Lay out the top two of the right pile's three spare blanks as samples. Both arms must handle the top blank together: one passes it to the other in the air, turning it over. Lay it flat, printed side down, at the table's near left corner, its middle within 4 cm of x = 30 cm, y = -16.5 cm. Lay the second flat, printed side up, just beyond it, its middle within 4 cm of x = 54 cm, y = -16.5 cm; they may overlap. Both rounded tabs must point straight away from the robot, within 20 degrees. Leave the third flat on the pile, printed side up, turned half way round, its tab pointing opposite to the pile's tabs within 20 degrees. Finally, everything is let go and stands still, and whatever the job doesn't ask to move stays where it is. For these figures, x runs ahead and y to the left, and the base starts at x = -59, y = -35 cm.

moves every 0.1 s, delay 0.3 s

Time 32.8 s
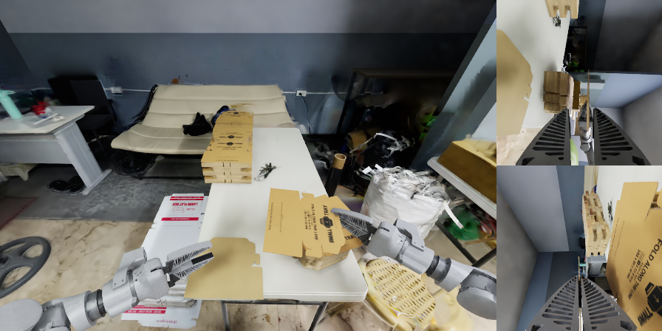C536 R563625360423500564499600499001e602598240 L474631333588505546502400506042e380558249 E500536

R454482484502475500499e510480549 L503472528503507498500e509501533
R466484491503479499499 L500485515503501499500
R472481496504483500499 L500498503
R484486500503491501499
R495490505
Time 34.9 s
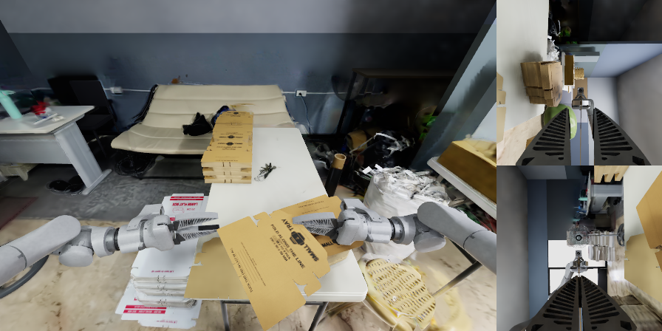C536 R531619345400500509500600501001e608588270 L479619344598501518501400500042e386565270 E500536

L513496492500505499485
L508497495500503499482
L504497499500501500489e500493507
Le499493505
L499497502
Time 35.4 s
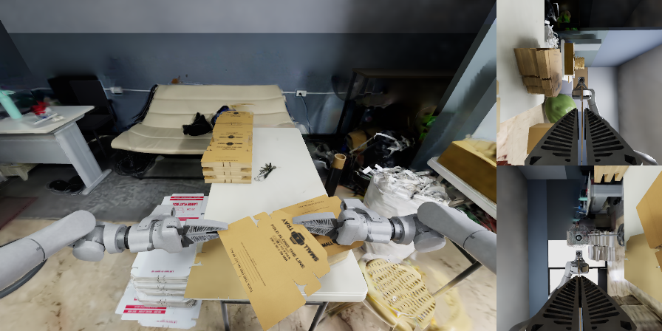C536 R531619345400500509500600501001e608588270 L485619340600500510501400500006e388566273 E500536

hold
hold
hold
hold
R500500499500500500514
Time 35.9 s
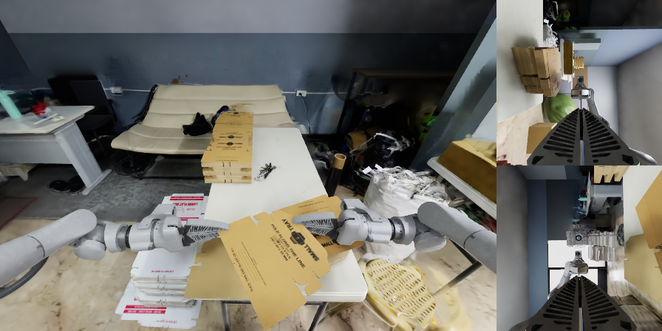C536 R532619345400500509500600501001e608588270 L486618340600500509500400500001e388565274 E500536

R500500499500500500513
R500500500500500500510
hold
hold
hold
R503500500500501500517
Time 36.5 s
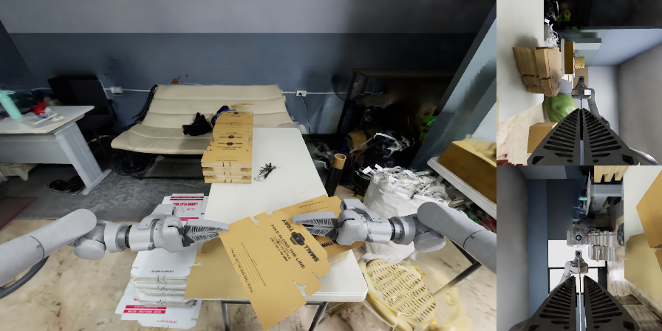C536 R531619345400500509500600501014e608588270 L486619340600501509501400500001e388565274 E500536

R506500499500503500517
R518501495500508499512 L498500501
R528504490499512499505e527489456 L496500501500499500499
R535514478498517499505e535480429 L483502506500493501499
R542518472498522497500 L471503511500487501499
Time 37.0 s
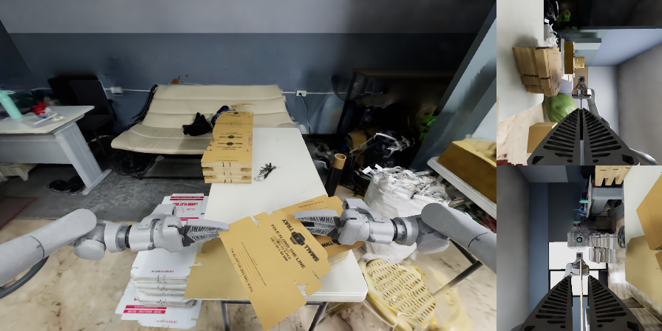C536 R535616346401498515499600503031e611587263 L486618340600501509501400500001e387564273 E500536

R537527458496526498500 L456510513500482503499
R530532451495528499500e505470391 L447513514500479504499
R523529457495522499500e497477412 L466513505499487504499
R527532454495527500500e481480403 L472519510498486504499
R529535451496531501500e462485400 L465517526500478503499
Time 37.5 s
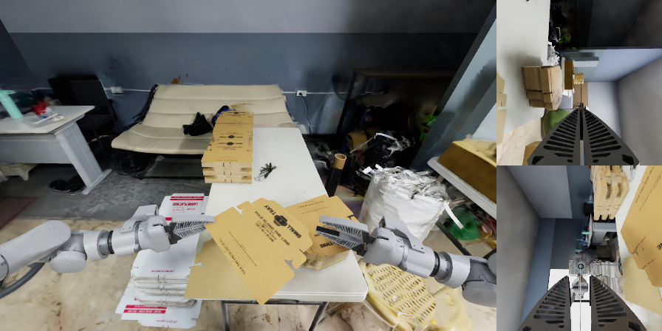C536 R551618339412497547500600505036e619579230 L470617348594501533501400499001e383559265 E500536

R529539463496533501500 L465529533499474504499
R530540480497533500500 L472536536499474505499e501519473
R529541493499532501500 L478536541500475504499e506534472
R530541501500531501500 L481542537498475501499
R527535506501527500500 L484536542499479501499
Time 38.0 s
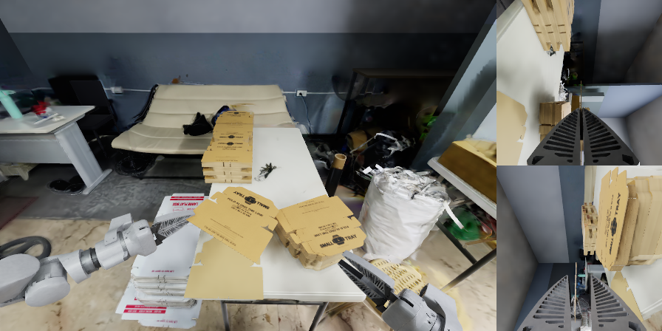C536 R564632324443500582501600501036e606575194 L456625361578506562507400501001e380556256 E500536

R522529506501522499500e446523498 L487534545500482501499
R512515504500512500500 L489534546501485502499
R503504502500504501500 L491533545502487502499
L495534535502490501499e532537518
L499535525501493500499e532531520
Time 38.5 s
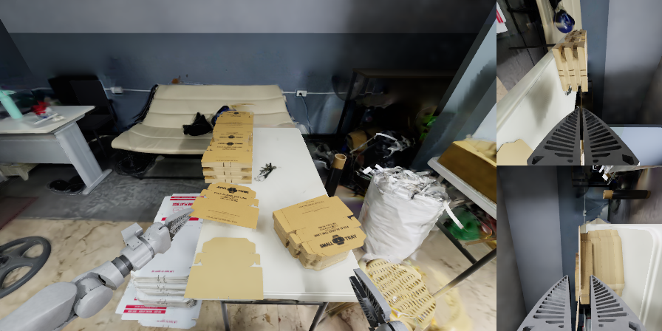C536 R576650324485500599501600500036e579584184 L448646381551511585510401507001e387575250 E500536

L503532512501496499499
L505526506
L503514503
L501502503
hold
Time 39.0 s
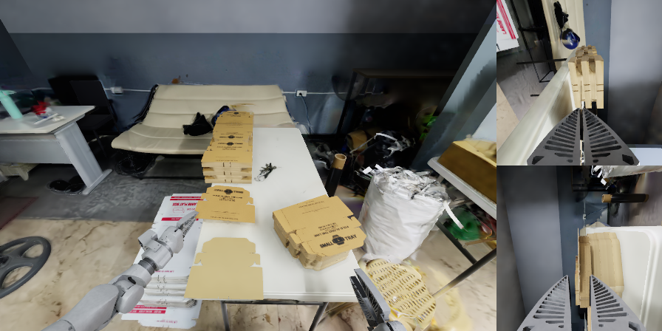C536 R577650324487500599500600500036e577585184 L447664393539510591510401507001e401590259 E500536

hold
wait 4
L500504500
L500509500
L502512500500501501499
L502511500
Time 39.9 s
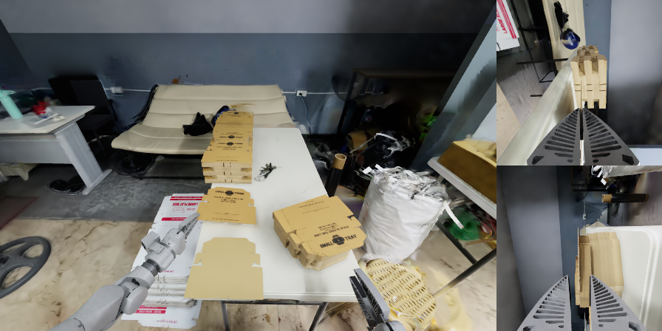C536 R576651324486500599500600500036e577585184 L447667394539510592510401506001e404592262 E500536

L501507501500500500514
L502505501500500500514
L502504500500500500537
L501504500500500500529
L501504499500501500540
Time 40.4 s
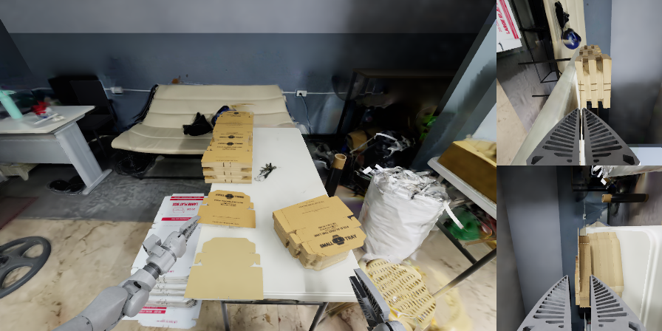C536 R576651324486500599500600500036e577585184 L448672394539510591512401506012e407594266 E500536

L501504500500501500529
L501503500500500500531
L501503500500500500520
L501502500499500500509
hold
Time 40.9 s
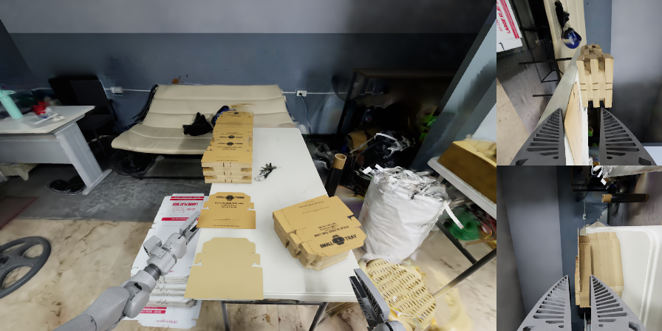C536 R576651324486500599500600500036e577585184 L448673394540510591511401506075e409594268 E500536

hold
hold
hold
L490500493
L482500487
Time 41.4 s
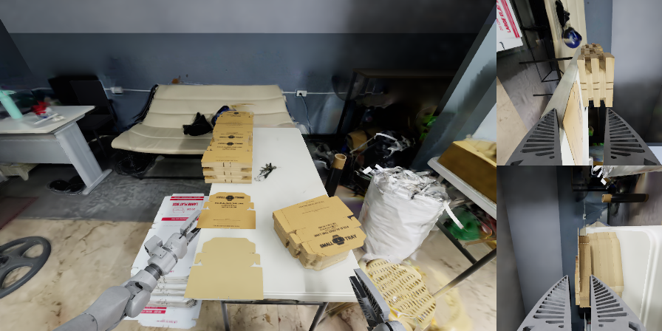C536 R576651324486500599500600500036e577585184 L448674394540510591512401506084e408593267 E500536

L479490483500500500493
L480479482501500500493
L488467480500501501473
L495457481499500502477
L512458482500502505478
L526466483500505508488
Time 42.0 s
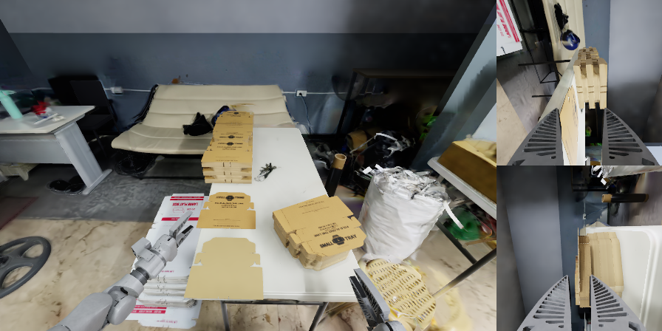C536 R576651324486500599500600500036e577585184 L440664388540509591511401505061e400589258 E500536

L540474488501506512487e490489479
L551479492502507515494e497497485
L557482493501508515491
L556480496502508515494
L557479497503508516490
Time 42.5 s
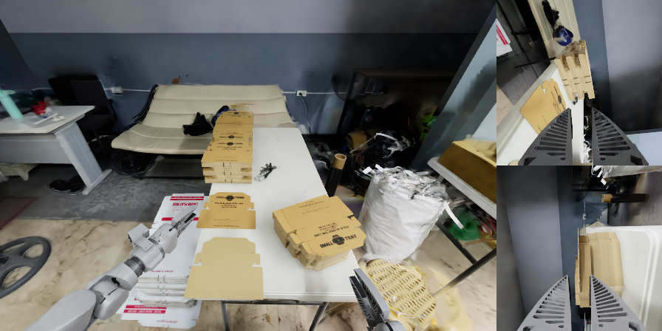C536 R576651324486500599500600500036e577585184 L455647382545516588528404503031e390581246 E500536

L557476499504508516493
L556474500504508515491e507508510
L556474500504508515494e510512513
L560476498503508515493
L560476499503508516500
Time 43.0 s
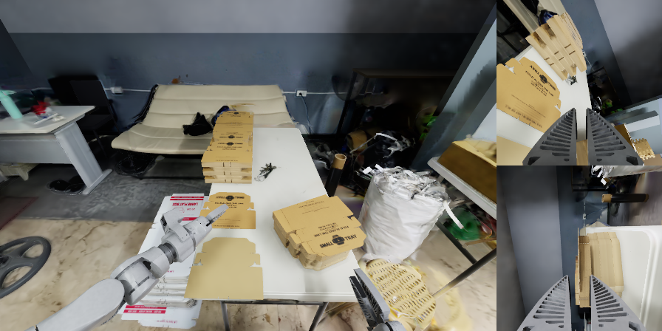C536 R576651324486500599500600500036e577585184 L481640379551526582553415495015e391581248 E500536

L560478501505510517494
L560482501507511517500
L560490502508512518500e530516537
L561496502508513518500e535514539
L561502501508514519500
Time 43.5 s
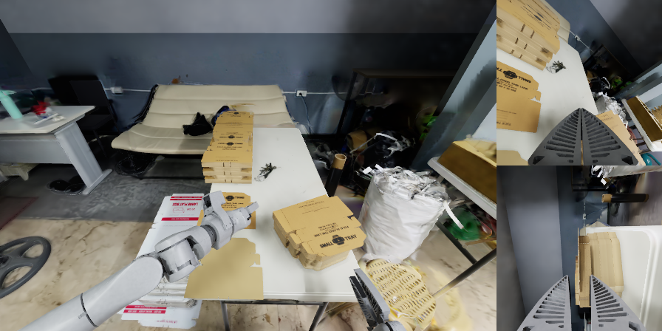C536 R576651324486500599500600500036e577585184 L514633377553540575576439479000e400588262 E500536

L560501502509514520500
L559500503509513520500
L560500504509513519500
L558502504509513518500
L554504503508512517500e555492532
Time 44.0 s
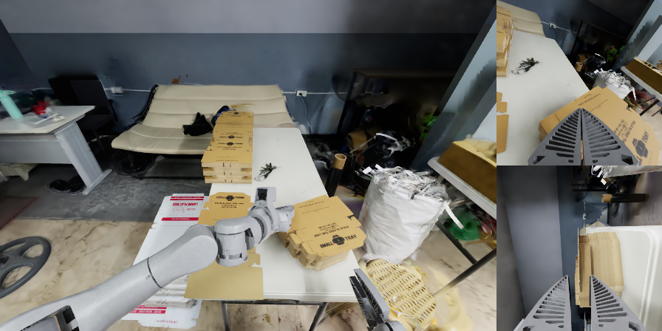C536 R576651324486500599500600500036e577585184 L541637374555549567584469455000e416592280 E500536

L542508503506508512500e545495519
L535514498503506507500
L519513500501503503500
L508509502
L503505502
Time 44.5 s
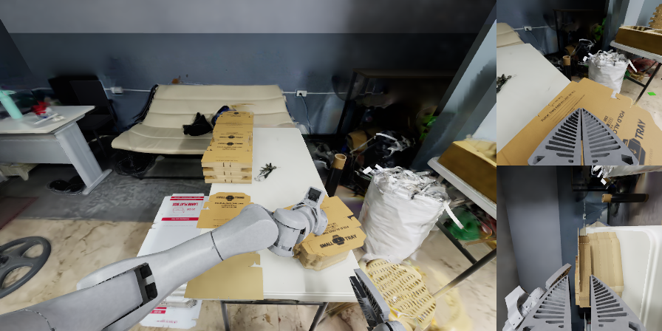C536 R576651324486500599500600500036e577585184 L566643374552557563578498437000e439589296 E500536

L502501501
L502499500
L502499500
hold
hold
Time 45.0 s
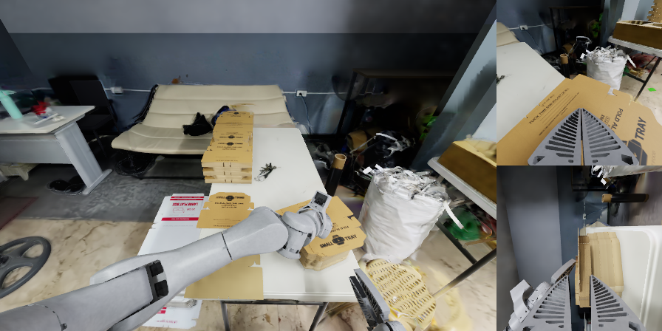C536 R576651324486500599500600500036e577585184 L569647375552558563577500436000e443589297 E500536

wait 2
L500502500
L500505500
L499508500
L499510500
L499509498
L499506496
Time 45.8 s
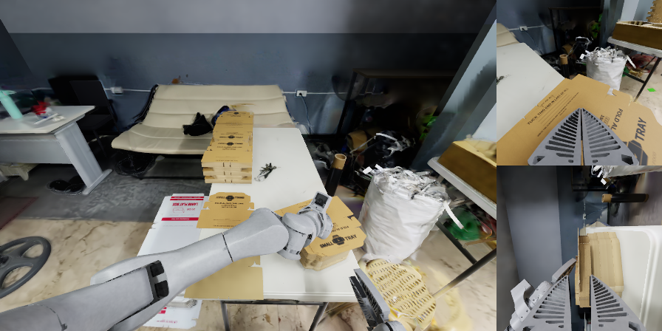C536 R576651324486500599500600500036e577585184 L570647375553557563577500436000e444589297 E500536

L500506490
L501506484
L501506479
L501506478
L500506478
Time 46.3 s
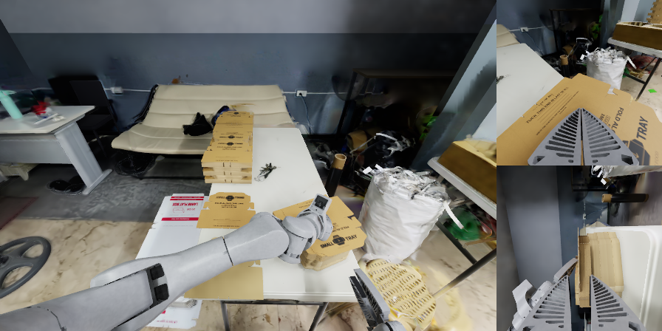C536 R576651324486500599500600500036e577585184 L571648373553556564577500436000e444590296 E500536

L500506478
L500506480
L500506482e502510487
L499506488e502508490
L500507491
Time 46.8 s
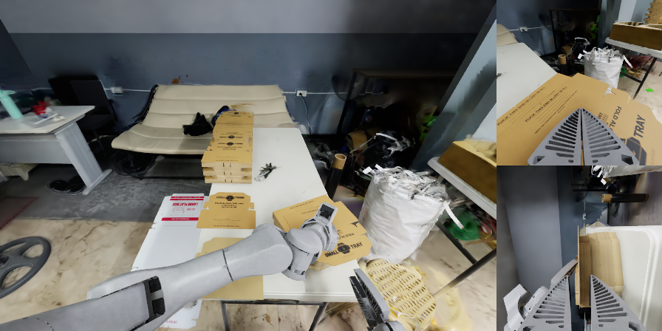C536 R576651324486500599500600500036e577585184 L572648365553556564577500436000e443593293 E500536

L500506494
L500506494
L499506494
L499506495
L499506495
L499506495
R498499507 L499506495
R497498515 L499506495
R496497520 L499506495
R496497522 L499506495
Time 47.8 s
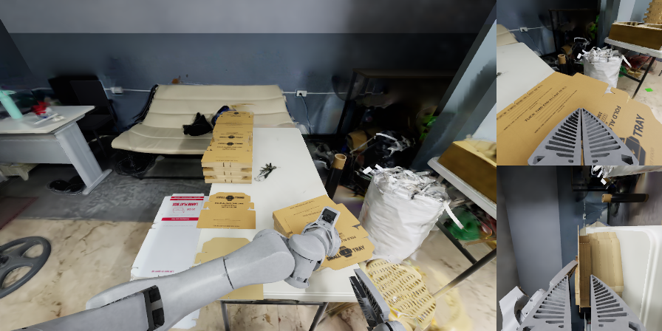C536 R576651325486501599500600500036e577586185 L572648363553556564577500436000e444595290 E500536

R497497518501500500480 L499506495
R498496514501500500480 L499506495
R498498508501500500478 L499506495
R499498504501500500487 L499506495
R499498501 L499506495
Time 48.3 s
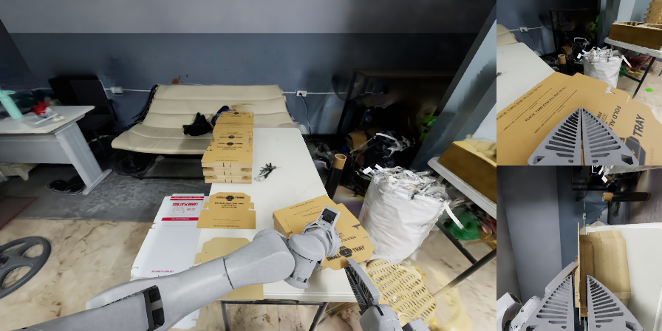C536 R575651333486500599501600500013e577589188 L572648363553556564577500436000e444595290 E500536

R499498501 L499506495
R499498501 L499506495
R499498501 L499506496
R499498501 L499506496
R499498501 L499506496
R499498501 L499506496
R499498500 L499506496
R499497500 L494493495
R499497501 L490480495500501502500
R499494500 L479466497507503504500
R500491499 L470458497511505505500
R500481498500499498500 L458459496516507507500e458495493
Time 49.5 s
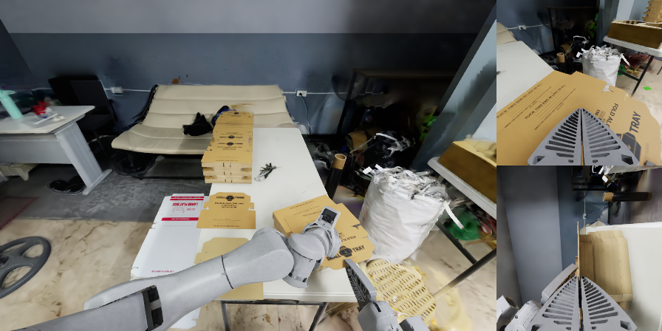C536 R575651334487500599501600500001e576589189 L571647361553557563577500436000e442594290 E500536

R501471498500499496500 L451461495520509509500e449490491
R498460499501497489500 L449468488520510510500
R496453499502495483500 L448469490521510511500
R493449500504494478500 L443474493523510511514
R490451500505493474500e510478486 L441478494524510511508
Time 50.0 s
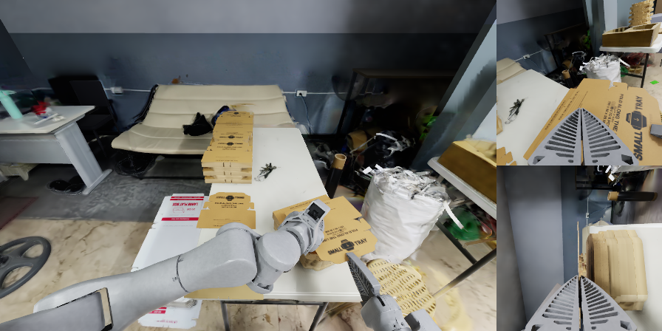C536 R574638335484499599508600502001e579584184 L551626357556545570565529430000e420587288 E500536

R489455501507492473500e510482490 L437487493525511512511
R489460501507492473500 L436492493526512512506
R488470502508493472500 L434495492526511512512
R486477502509493472500 L433498492525511513509e466449457
R487488503510493472500 L434502489524512513512
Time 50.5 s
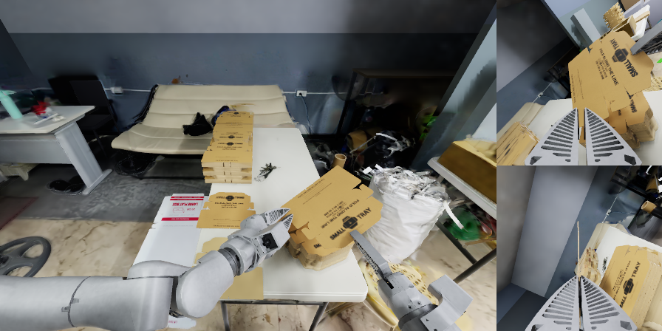C536 R570616336472499596547587514001e584575179 L526617352563526573543566439011e393568281 E500536

R486495503511492473500 L437509485526511510509
R493498503506495485500 L461504493515506506505
R499497502502499496500 L486505496500502504500
R494498502506497488500e498507504 L475495492509506507509e498492460
R488498504511494477500 L451493487519511512509e497491450
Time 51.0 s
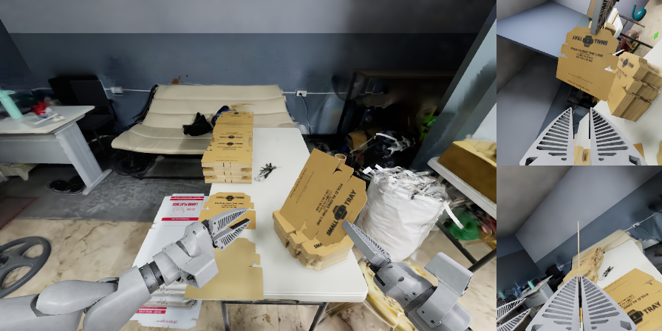C536 R563608337459500591579551535001e590574181 L495616348574506567518594472028e379547264 E500536

R487496506514493475500 L438509472521513515509e497489452
R487494506515492475500 L428513466523514517506e498488458
R486493505515492475500 L437514469518512515500e497491461
R486492506516492475500 L449517472511508512500e497496465
R487492506517493475500 L462518476504505508500e497501469
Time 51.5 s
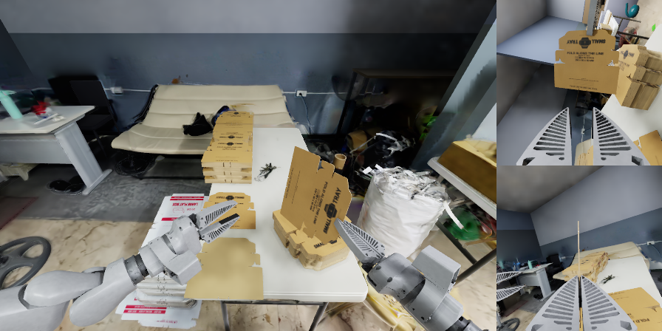C536 R557608338451500587586519548001e591578184 L489610350578499563511599487039e379546259 E500536

R488491507518493476500 L476520480499502504500e498506474
R488491506518493477500 L492518484496500500500
R488491507519493477500e500516519 L500503495
R488496506520493478500e498520523 Le500512485
R489501506521493479500 Le500516481
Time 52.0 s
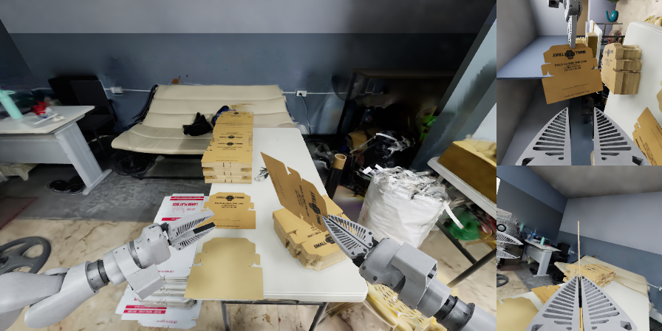C536 R548605340438501578571460557001e594585193 L475613343583501556499600499041e378547247 E500536

R489506507521493480500
R487509507522492480500
R488508506523492481500 Le502516483
R489505506523493482500 Le503520479
R491501507523493483500
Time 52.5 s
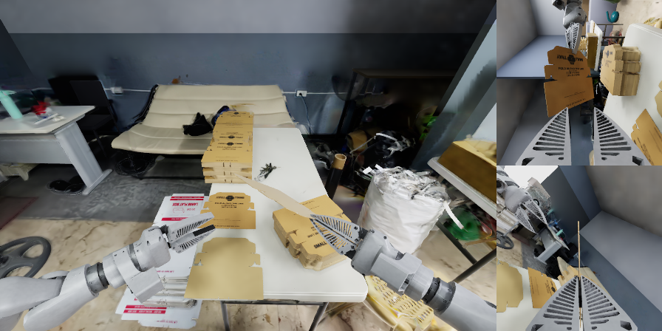C536 R541608342428501570542421545001e593594205 L475614343583501556500600499041e378550243 E500536

R491498506524493484500
R493497506521494487500
R493495505517494491500e505503519 Le503513487
R497494504509497495500e513497506 Le503512488
R501497502503499498500
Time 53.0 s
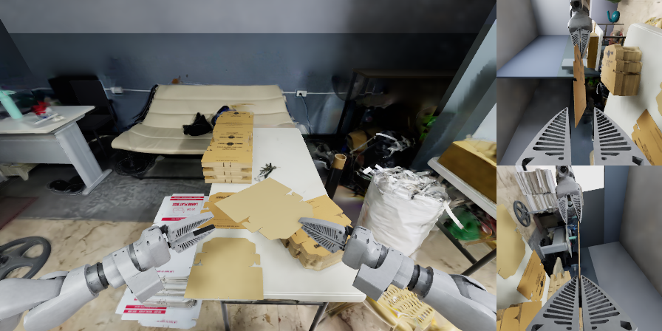C536 R534613343419502558504400508001e587604222 L475613343583500556500600499041e378554239 E500536

R501498501
R502499500
hold
R502499501
hold
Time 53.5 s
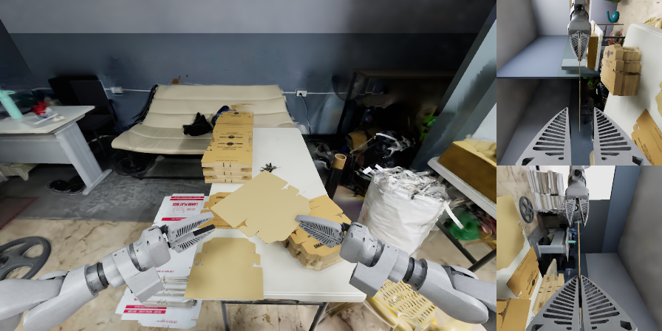C536 R533612344417500556500400500001e588604226 L475613343583500556500600499041e379557237 E500536

hold
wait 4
L504499504500500500496
L508499508
L512497512501498499488
L513494515501497499491e504514500
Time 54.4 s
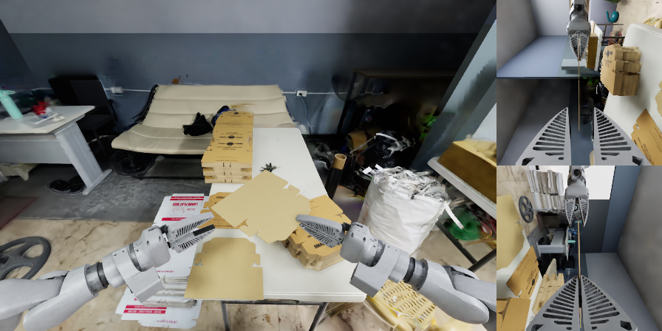C536 R534612344417500556500400500001e588604226 L475614343583501556499600499040e379558237 E500536

L510494513501498499480
L508494510501498499484
L504496507501499499483
L502497503500499499491
L500498502
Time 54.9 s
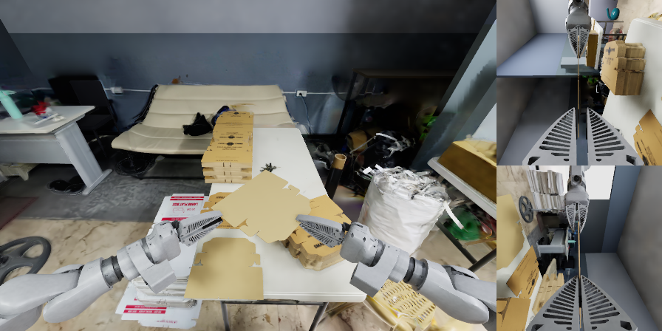C536 R534612344417500556500400500001e588604226 L480613348582501558499600500009e380562238 E500536

hold
hold
hold
R499500499500500500514
R499500499500500500513
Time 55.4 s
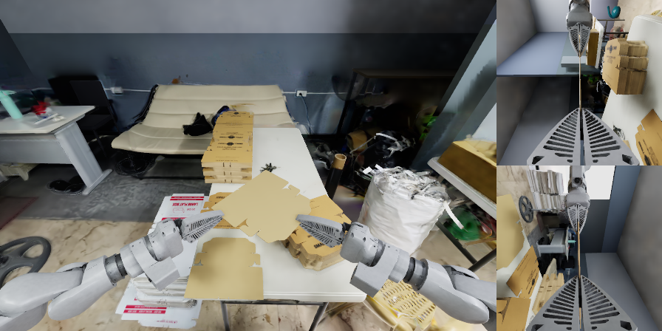C536 R534612344417500556500400500001e588604226 L481613349581500558500600500001e381563238 E500536

R499500500500500500510
R500500500
hold
hold
R502500498500502500517
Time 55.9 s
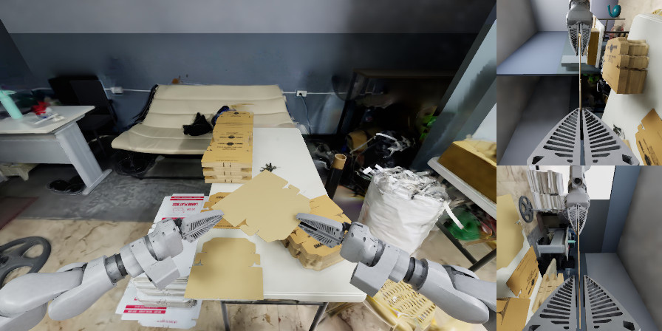C536 R534612344417500556500400499013e588604225 L481613349581500559500600500001e381563238 E500536

R504500497500502500517
R513501489499507500512e508488467 L501500500499500499500
R522501483500511499505e505481449 L501500499497500498500
R533505473497514500505 L504500499491500493500
R540508469495516501500 L508501498485501489500
R545508470492514504500 L510501498479501486500
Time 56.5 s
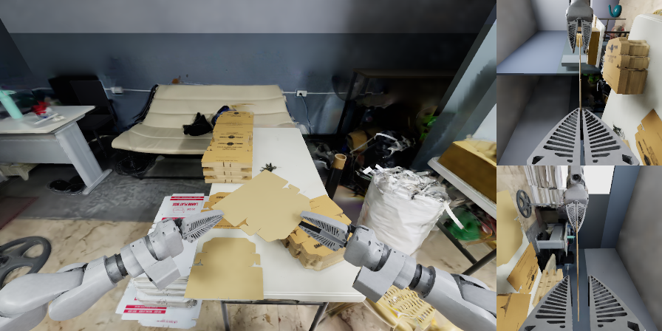C536 R539611341423499563500400498032e588600215 L481613350581500559501600498001e381563238 E500536

R549508472489512505500e507469459 L510499498476501483500
R553511474487511505500e517465465 L511499497475501482500
R554514474486509505500 L511499499476501483500
R553514474486509506500 L513499498476501483500
R552513474486509506500 L513498498476500483500
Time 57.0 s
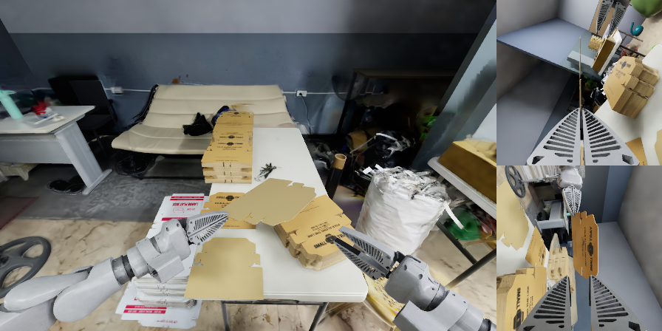C536 R560612329439503579506401509035e587590194 L485613349581501559525590464001e381564240 E500536

R544512478487507505500 L517499497476500483500
R536511481489506503500 L520503497475500483500
R519507489494503501500 L523503498475500483500
R506505495 L526503498475500482500
R501502499 L527503498476500482500e508518497
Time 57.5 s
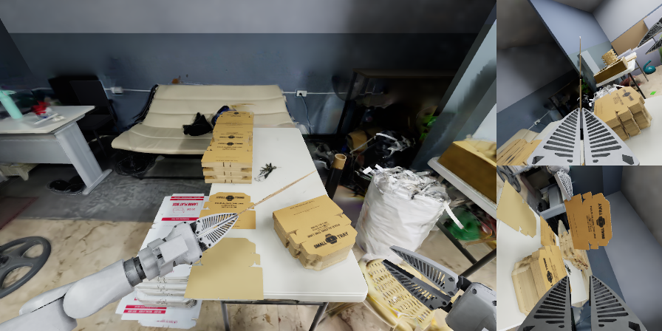C536 R588616318451517586521407530035e594575184 L493615347581502559551546428001e382567243 E500536

Re505495500 L526503498476500483500
Re506495500 L527504498475500482500
R500502499 L528504497475500482500
L529505498475499483500
L530507497475499483500
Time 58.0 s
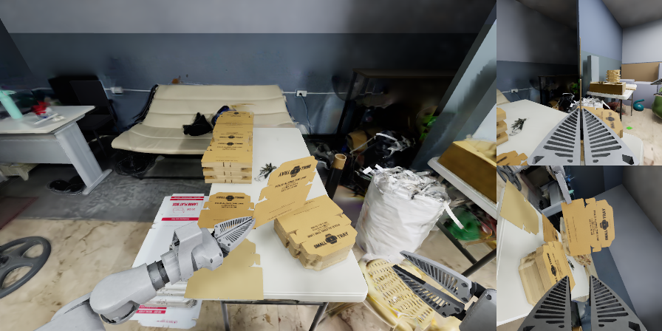C536 R589617316452518586521407531035e596571182 L507618345581503558558490419001e386574243 E500536

L531509498475499482500
L532510498475499482500
L532510499475499482500
L531512500475499483500e524526495
L530515500475499483500e526526494
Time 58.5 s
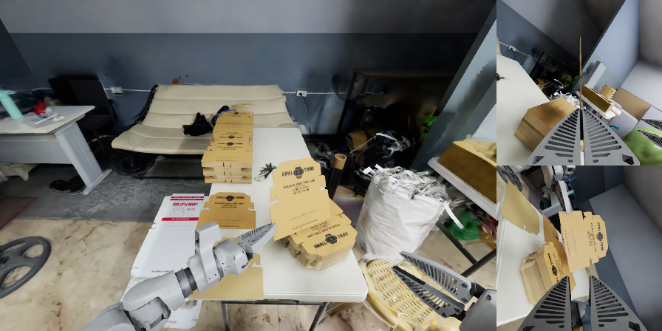C536 R589617316452518586521407532035e597571182 L522622343582504557547437438001e393584243 E500536

L529518499474498482500
L526526499474498483500
L523531499475499483500
L517531500478499486500
L514527501482499488500
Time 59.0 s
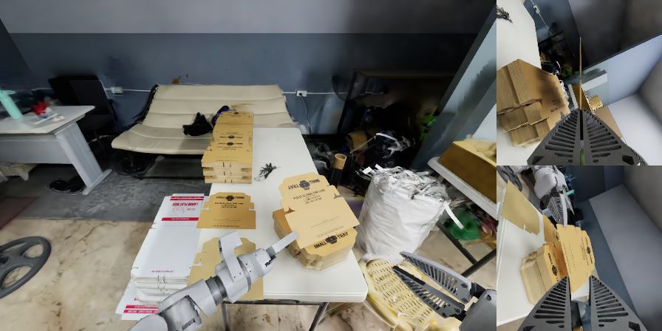C536 R589617316452518586521407532035e597571182 L536629342582504557524407472001e404595241 E500536

L508515501491500494500
L502504501
hold
hold
hold
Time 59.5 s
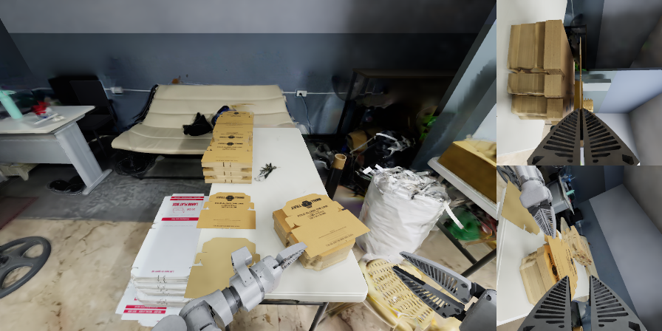C536 R589617316452518586521407532035e597571182 L543641341582505557505400502001e412601243 E500536

L498504501
L497508500
L497512499499501501500
L498513498499502501500
L497511499500502500514
L497509500500502500508
L499506500500501501515
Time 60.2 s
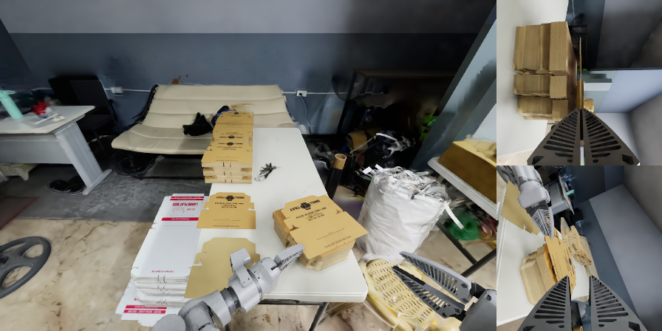C536 R589617316452518586521407532035e597571182 L542645341583505556505400502001e412601244 E500536

L500503500500500500511
L500503499500500500520
L500503500500500501515
L500502500500500501521
L501503500500500500515
